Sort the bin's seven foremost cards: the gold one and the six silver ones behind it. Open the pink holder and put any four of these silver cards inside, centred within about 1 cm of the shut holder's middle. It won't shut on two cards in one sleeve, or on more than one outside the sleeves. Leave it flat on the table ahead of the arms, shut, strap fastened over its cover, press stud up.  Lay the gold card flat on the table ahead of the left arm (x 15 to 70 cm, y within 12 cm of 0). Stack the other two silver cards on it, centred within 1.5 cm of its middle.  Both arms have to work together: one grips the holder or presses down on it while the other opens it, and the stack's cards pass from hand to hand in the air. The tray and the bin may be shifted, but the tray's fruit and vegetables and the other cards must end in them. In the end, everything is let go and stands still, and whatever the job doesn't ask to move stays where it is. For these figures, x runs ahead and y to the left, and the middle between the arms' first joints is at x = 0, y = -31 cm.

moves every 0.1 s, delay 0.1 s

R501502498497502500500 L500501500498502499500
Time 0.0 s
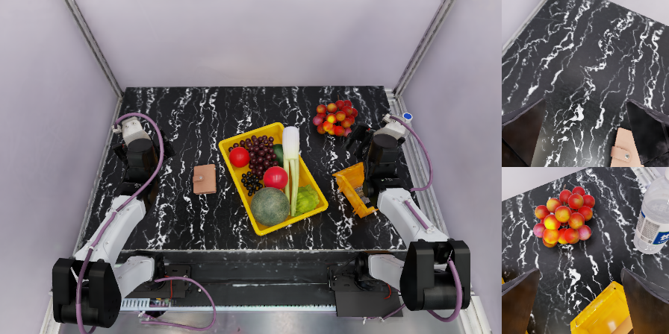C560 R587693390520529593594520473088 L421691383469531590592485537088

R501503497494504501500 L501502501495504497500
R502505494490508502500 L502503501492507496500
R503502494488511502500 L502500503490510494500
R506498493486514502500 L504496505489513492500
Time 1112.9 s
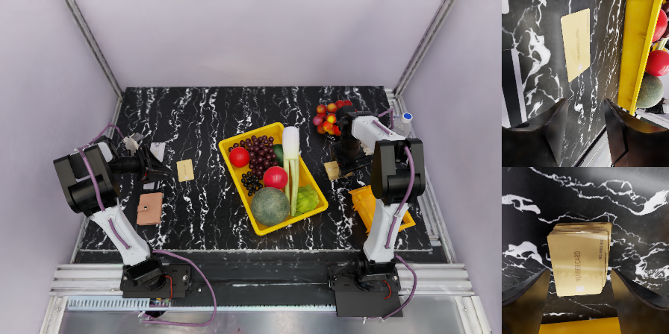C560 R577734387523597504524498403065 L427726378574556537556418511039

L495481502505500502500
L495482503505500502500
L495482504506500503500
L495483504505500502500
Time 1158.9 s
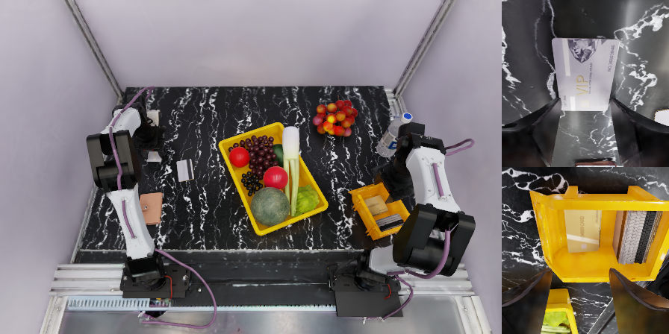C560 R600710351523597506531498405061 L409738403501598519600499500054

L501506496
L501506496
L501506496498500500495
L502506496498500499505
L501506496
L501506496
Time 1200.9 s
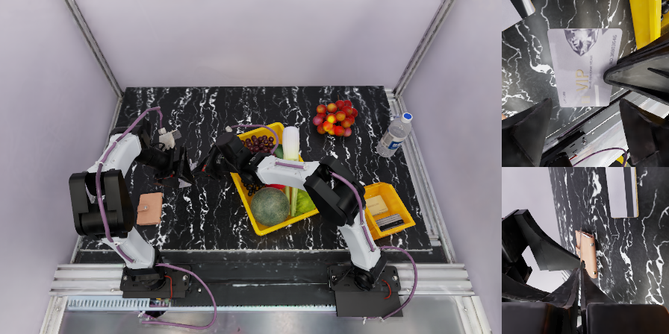C560 R452712371422552535553584494000 L447715362557582509582444491074

L492486504
L491485506503500500500
L493489505503501500500
L495492504
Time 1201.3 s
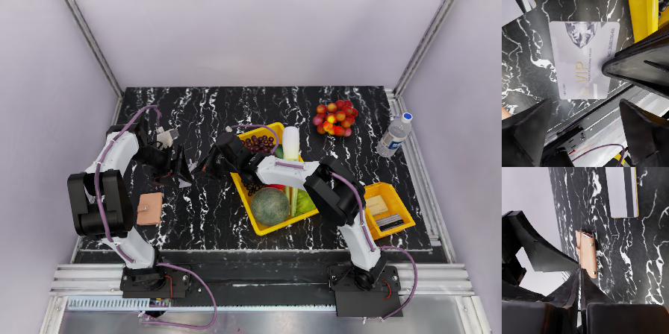C560 R452712371422552535553584494000 L446712362557582509582444492074

L496494504
L497494504
L497494505503500500500
L497494506503500500500
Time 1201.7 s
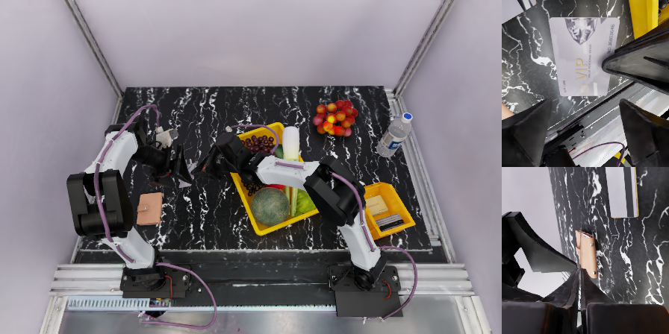C560 R452712371422552535553584494000 L445712362557582508582444491074

L497495505
L498496504
hold
hold
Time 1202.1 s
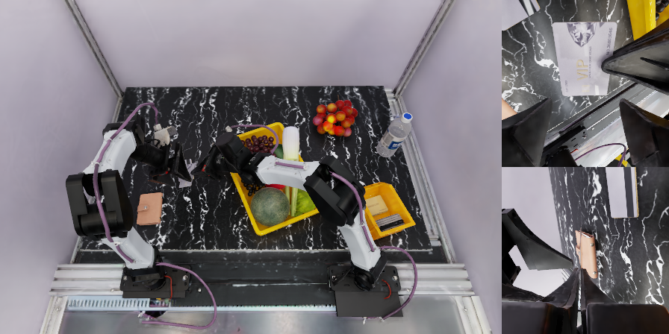C560 R452712371422552535553585494000 L444711363557582510582444490074

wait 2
L502502500
L503504500
L505507500501500501500
L506509499
L507511498
L508512497500500502500
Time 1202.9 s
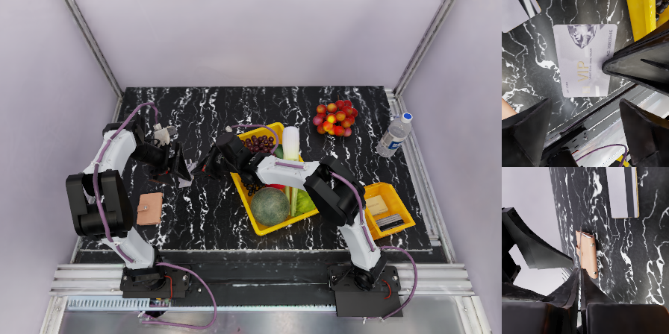C560 R452712371422551535553585494000 L444711363557582511582444489074

L509512496
L509512497
L506510497
L503508498
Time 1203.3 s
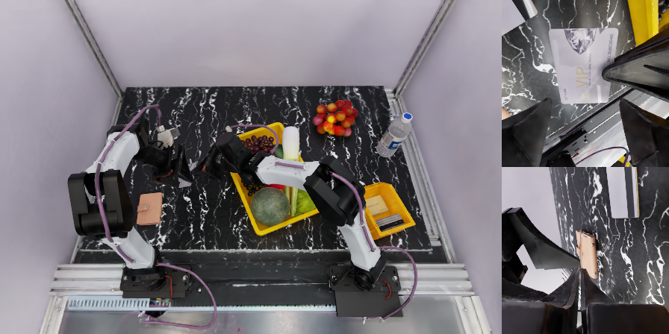C560 R452712371422551535553585494000 L446713363557582510582444489074

L502506498
L502506497
L502506496
L502506496
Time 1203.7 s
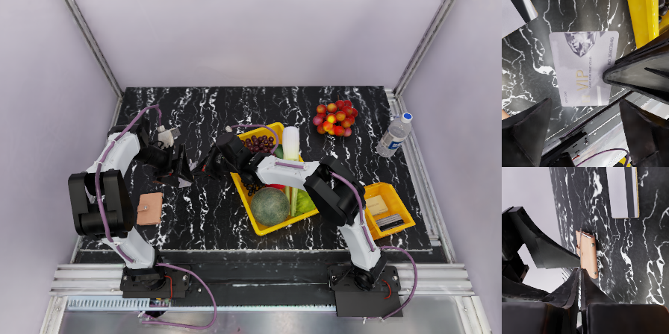C560 R452712371422551535553585494000 L446714364557582511582444489074

L502505496
L501502498
hold
L499498501
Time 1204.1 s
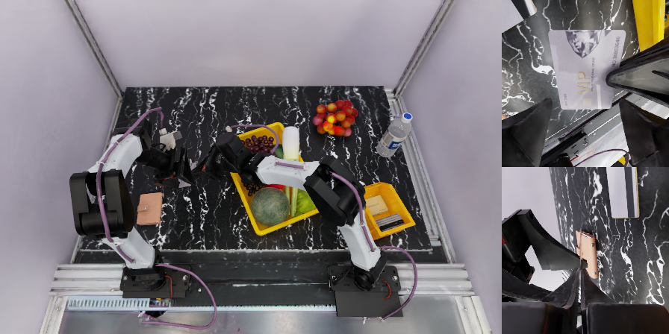C560 R452712371422551535553585494000 L447715362556582510583445490074

hold
hold
hold
hold
L500500500500500500488
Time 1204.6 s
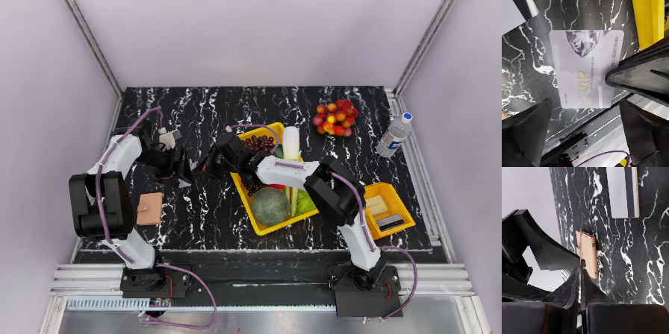C560 R452712371422551535553585494000 L447715363555583511583446489074

L500500500500500500488
L500500500500500500491
hold
hold
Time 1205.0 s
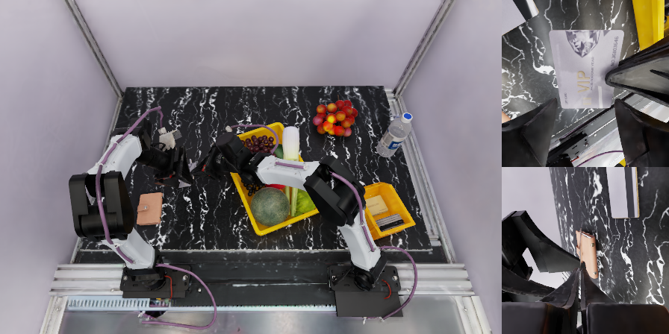C560 R452712371422551535553585494000 L447715363555583511583446489063

hold
L500500500500500500493
L500500500500500500493
L500500500500500500494
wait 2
